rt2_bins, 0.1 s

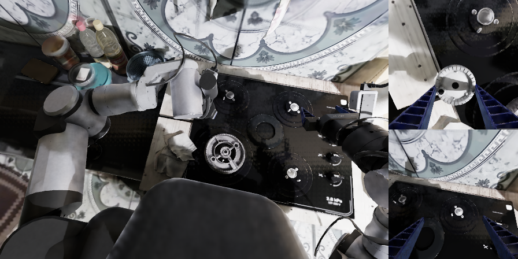R 444 -321 279, 80 20 -57, 24 -97 -1, 103. L 429 31 158, 33 -12 -94, -34 -94 0, 64. Camera 139 -1 800, 31 6 -95, 19 -98 0

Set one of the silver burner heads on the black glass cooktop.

0 128 128 128 128 128 128 0 128 123 123 128 129 126 138
